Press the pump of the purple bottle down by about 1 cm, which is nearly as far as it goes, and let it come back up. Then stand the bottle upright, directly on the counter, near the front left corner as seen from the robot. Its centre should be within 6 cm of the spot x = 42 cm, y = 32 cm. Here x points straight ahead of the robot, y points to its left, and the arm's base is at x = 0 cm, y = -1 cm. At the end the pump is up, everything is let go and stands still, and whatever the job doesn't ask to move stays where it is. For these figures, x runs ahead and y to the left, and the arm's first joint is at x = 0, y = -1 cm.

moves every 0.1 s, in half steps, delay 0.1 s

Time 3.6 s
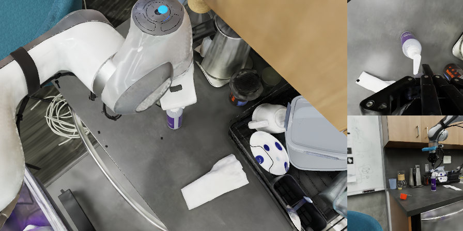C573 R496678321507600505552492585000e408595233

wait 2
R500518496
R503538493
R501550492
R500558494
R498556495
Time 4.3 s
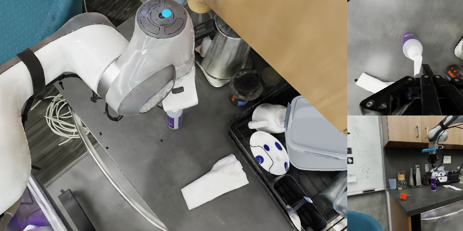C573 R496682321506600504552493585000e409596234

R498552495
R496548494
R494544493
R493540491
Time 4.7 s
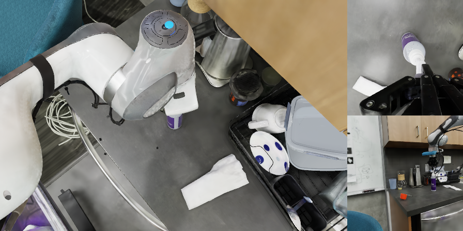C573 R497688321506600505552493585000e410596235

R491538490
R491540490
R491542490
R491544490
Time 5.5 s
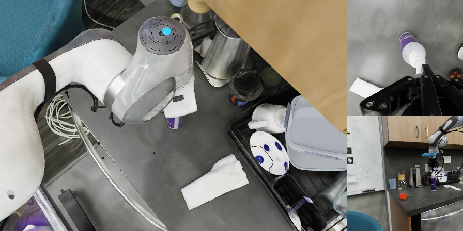C573 R497691322508600506552491585000e410596235

R486550486
R486550486
R484550485
R484550485
R484550485
R485550483
R485550483
R486524486
R487498489
R487480489
R488462487
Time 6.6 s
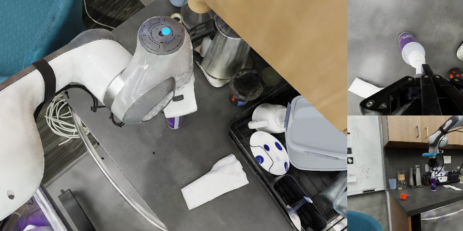C573 R497690322508599506552490585000e410596234

R487462489497500503514
R487468490497500503508
R488484491496498505533
R488494491495498507524
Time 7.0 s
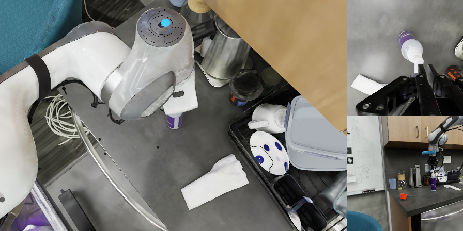C573 R497685322508600506552491585011e410596234

R490514492495498509540
R491532495495498509534
R493552497494498510525
R494562498494498510517
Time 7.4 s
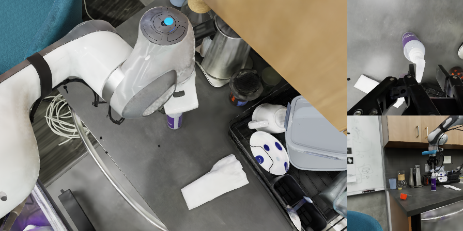C573 R497687321505600503552494585042e411596235

R494560498495498509508
R496552499496498505500
R498540499
R499532502
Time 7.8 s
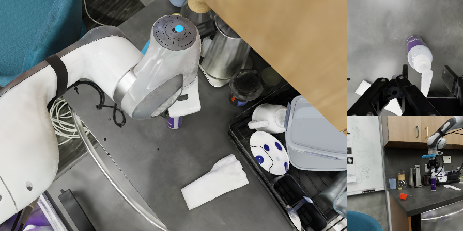C573 R496696320500600500552500585055e414597237

R497526501
R497526501500500500500
R496526499
R496526499
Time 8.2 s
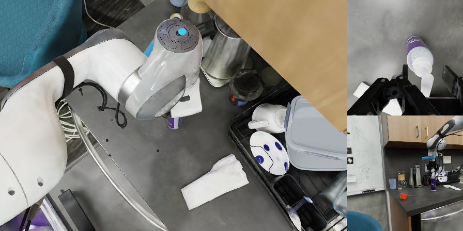C573 R496699321500600499552501585055e416598238

R496524499
R496518499
R494514498
R494508498
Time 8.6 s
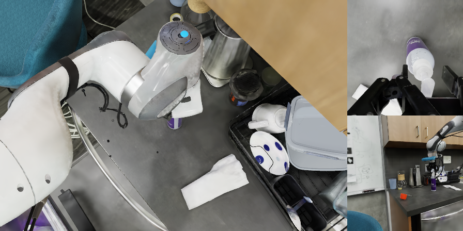C573 R497701321499600499552501585055e418599239

R493506497
R493506495
R493506495
R493506495
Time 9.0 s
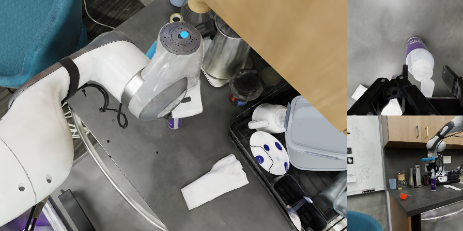C573 R497702321499600499552501585055e418599239

R493502495
R496498494
R498494493
R500494494
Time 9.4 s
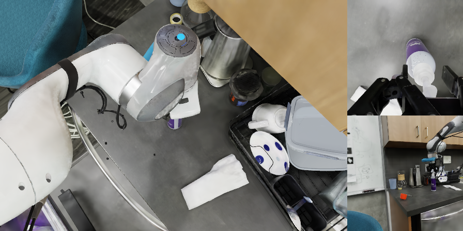C573 R496703321500600500552500585055e417599239

R500496496
R500498500
hold
hold
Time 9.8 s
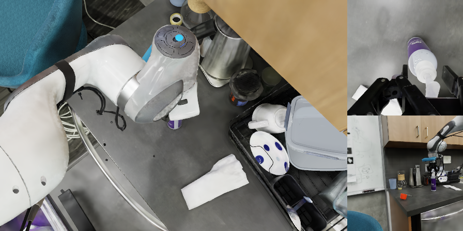C573 R496702320500600500552500585055e416598238

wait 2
R501502503500500500460
R501502503500500500460
R501502503500500500460
R502502501500500500460
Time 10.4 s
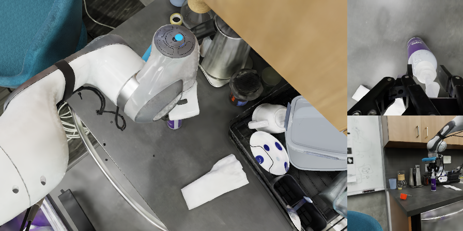C573 R496702320500600500552500585038e416598238

R502502501500500500466
R502502501500500500473
R502502501500500500473
R502502501500500500473
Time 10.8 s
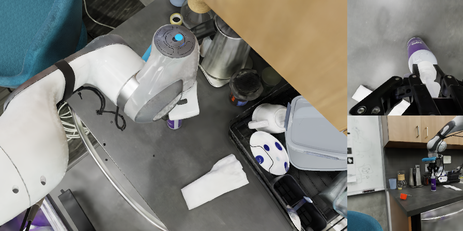C573 R496702320500600500552500585026e416598238

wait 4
R497486501
R496470500
R474450507
R451428515
R427418523
R408416526
R399420527
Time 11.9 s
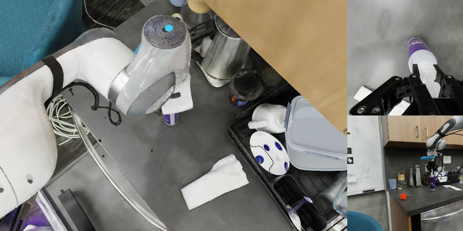C573 R491697323502600500552499586026e413597237

R421440514
R419454516
R414468516500502506490
R401472524500502506490
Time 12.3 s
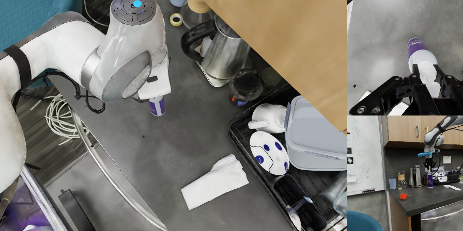C573 R481691328503600500551499586026e408596236

R416476517500502506490
R414476518
R412476517
R401478522
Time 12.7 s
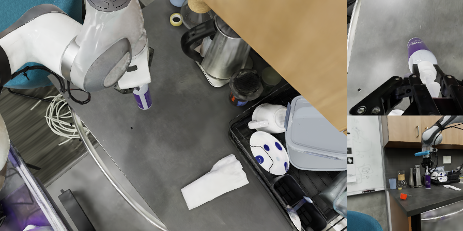C573 R470690333502600500551499586026e405596235

R419478516
R414478516
R412478517
R403478522
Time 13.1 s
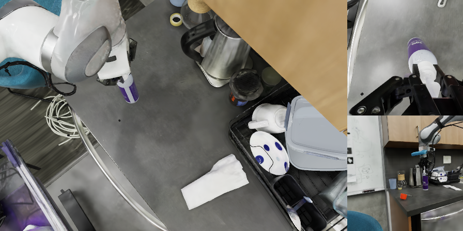C573 R460690338502600500551499586026e403595235

R420478514
R417480515
R414480516
R406482521
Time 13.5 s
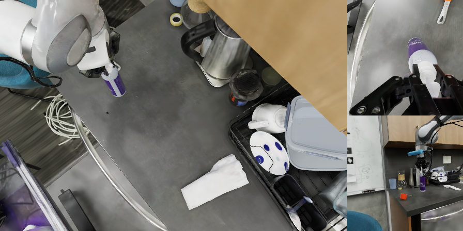C573 R449690343502600500551499586026e401595236

R421482514
R426488514
R435494511
R440498511
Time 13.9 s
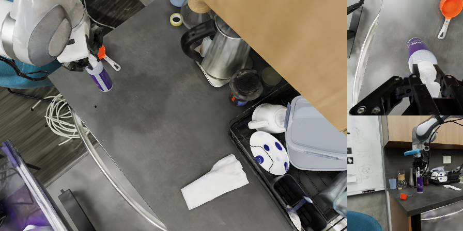C573 R439690347502600500551499586026e400595236

R448500512
R454502512
R463502511
R468502511
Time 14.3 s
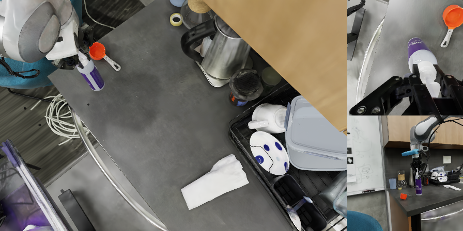C573 R433692349502600499551500586026e400596237

R472500511
R474500511
R479496509
R479496509
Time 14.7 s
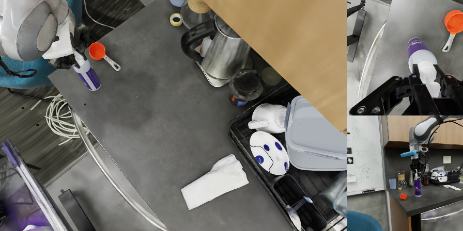C573 R430694350501600499552501586026e400596238

R479498509
R482496508
R484494507
R487492506
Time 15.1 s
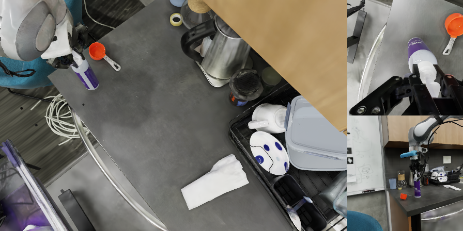C573 R428695350501600499552501586026e400596239

R490490505
R492490503
R495490502
R497490501
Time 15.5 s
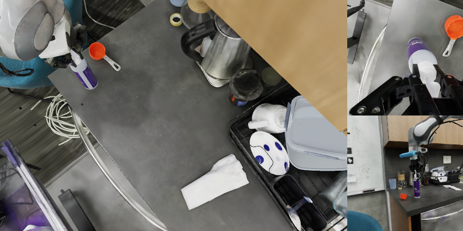C573 R427695351501600499552501586026e400596239

R498490499
R498492499
R501494498
R501496498
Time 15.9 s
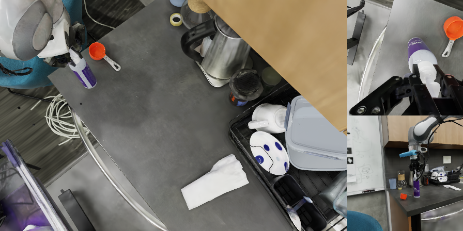C573 R427694351500600500552500585026e400596238

hold
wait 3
R499516497
R499530497
R499538497
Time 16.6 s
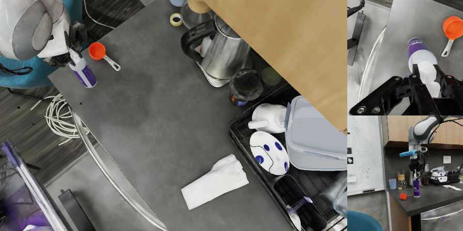C573 R427694351500600500553500585026e400596238

R501544498
R503542503
R502540505
R504534506
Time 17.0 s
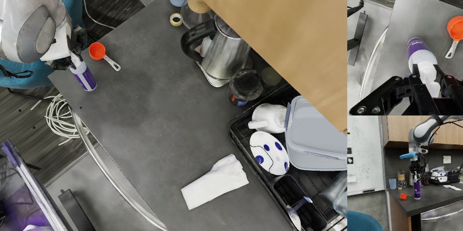C573 R426697350499600499552502585026e400596239

R505532504
R505532504
R505532504
R505528504
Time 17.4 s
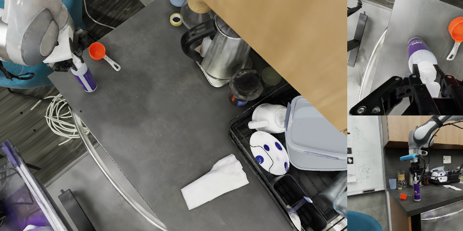C573 R426700351498600499552502585026e401596240

R505524504
R505518504
R506516502
R506514502
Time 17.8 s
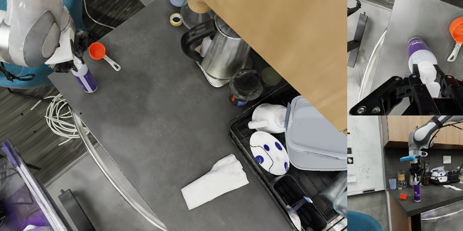C573 R426702351498600499552502585026e402596241

R506514502
R506514502
R504510501
R502508501
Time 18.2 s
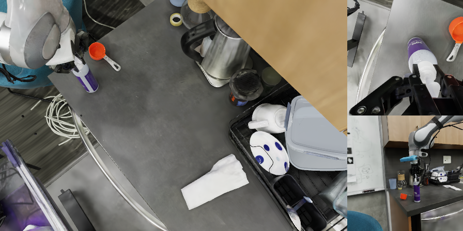C573 R426702351499600500552501585026e402596241

R502508501
R503506499500500500527
R503504499500500500527
R503502499500500500535
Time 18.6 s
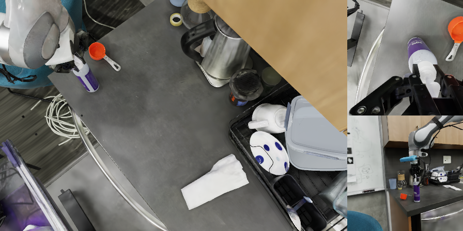C573 R427703351500600500552500585030e402596241

R501500498500500500528
R501492498500500500529
R499488497499500502520
R499472497499502502521
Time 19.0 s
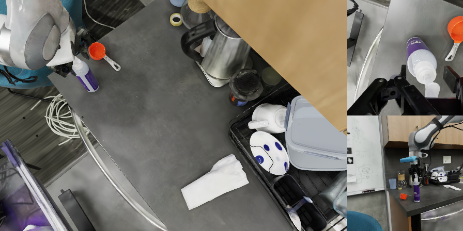C573 R427703351501600500552499586063e402596241

R499456497499502502512
R499424497499502502518
R498394495497500501512
R494372487497500503509
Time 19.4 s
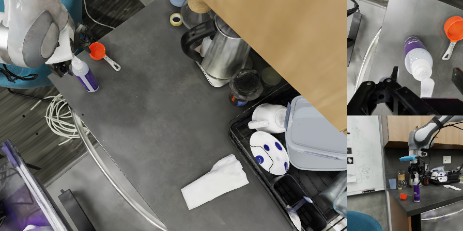C573 R428700352502600501552498585082e401596240

R490360481
R483368466496500505500
R477380450497498507500
R477416455496496509500
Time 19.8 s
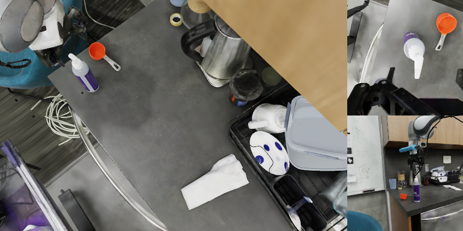C573 R428683351504600501554497584088e397595236

R480446464496496509500
R482470476496496509500
R483484483496494509500
R484488485496494509500
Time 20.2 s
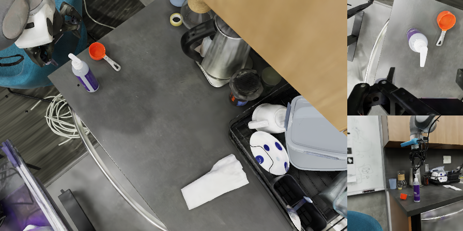C573 R428676348505600502554496584088e394595231

R484488485496494509500
R487486489497496507500
R490486492498498506500
R494488498
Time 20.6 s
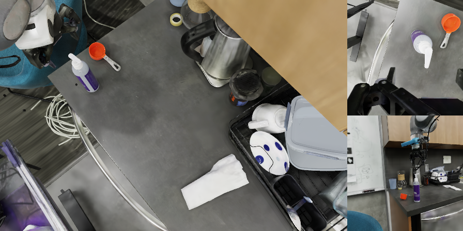C573 R426676346501600500553499585088e394595231

R498492499
hold
hold
hold
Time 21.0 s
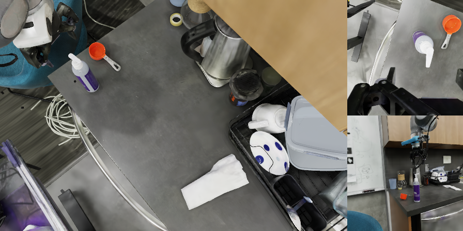C573 R426674346500600500552500585088e394594231

hold
hold
hold
hold
